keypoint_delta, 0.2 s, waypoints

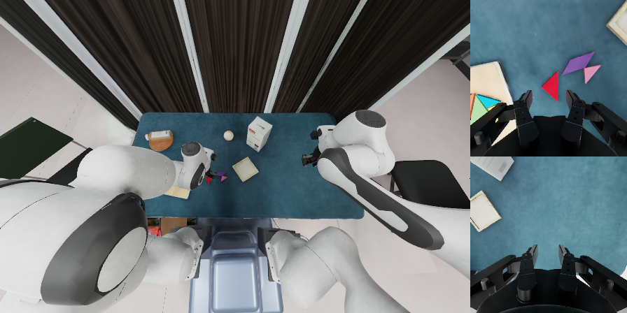R 346 634 243, 0 100 0, 100 0 3, 36. L -158 820 242, 1 100 -2, 94 -1 -35, 57. Camera 879, 0 92 40, 100 0 0

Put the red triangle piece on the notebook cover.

R500500500495500500504500500 L504509497494501506502499502
